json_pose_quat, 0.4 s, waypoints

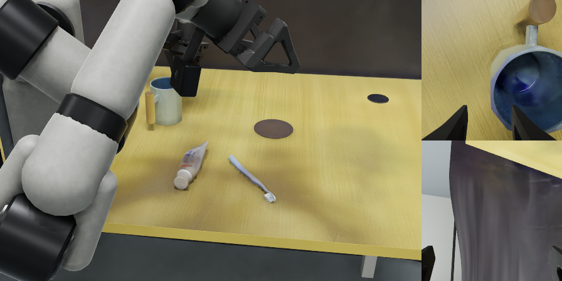R 275 -253 420, 78 0 -63, 0 100 -1, 89. L 368 361 128, -23 -17 -96, -60 80 0, 34. Camera -72 -852 685, 34 80 -50, 92 -39 0
{"right": {"position": [0.275, -0.253, 0.420], "rotation": [0.431, -0.003, 0.902, -0.003], "gripper": 0.089}, "left": {"position": [0.368, 0.361, 0.128], "rotation": [0.135, 0.312, -0.939, 0.044], "gripper": 0.034}}

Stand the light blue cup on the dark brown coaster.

{"left": {"position": [0.358, 0.355, 0.096], "rotation": [0.144, 0.309, -0.939, 0.043], "gripper": 0.000}}
